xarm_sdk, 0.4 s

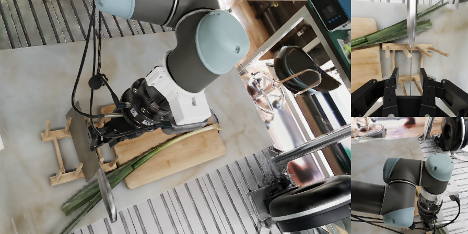R 625 -199 128, -1 -26 -97, -2 -97 26, 42. Camera 790 -390 759, -23 51 -83, 41 82 40
arm.set_servo_cartesian([625.1, -199.4, 128.5, 165.0, 0.2, -1.4])
arm.set_gripper_position(415)

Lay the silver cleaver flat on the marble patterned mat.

arm.set_servo_cartesian([621.6, -211.0, 95.7, 165.0, 0.1, -0.8])
arm.set_gripper_position(320)
